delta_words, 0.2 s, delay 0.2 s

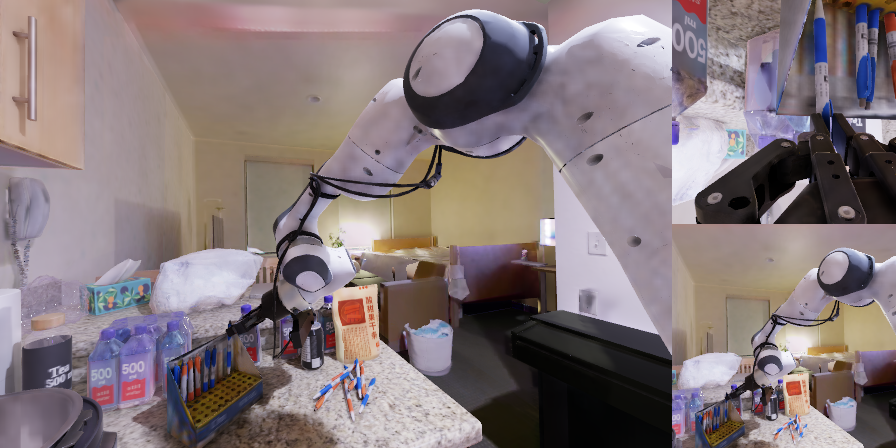R -261 253 629, -85 51 15, -15 4 -99, 11. Camera 417, 0 -1 100, 100 2 0

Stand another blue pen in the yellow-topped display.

R away 2 tipaway 0 close 11
